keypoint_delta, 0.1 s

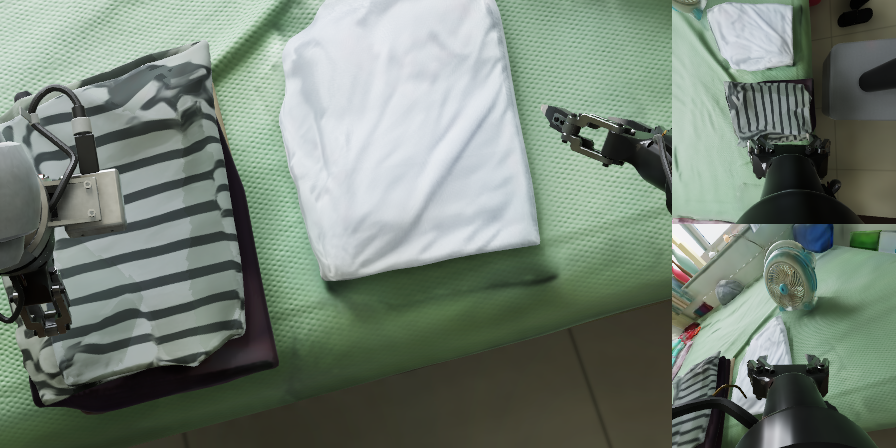R 250 1032 465, -41 65 64, 87 48 7, 87. L -247 938 276, -4 99 13, 18 14 -97, 88. Camera 1168, 0 95 32, 100 0 0

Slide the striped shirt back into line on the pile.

R500500500496498500504502500 L502497503500502503500499503
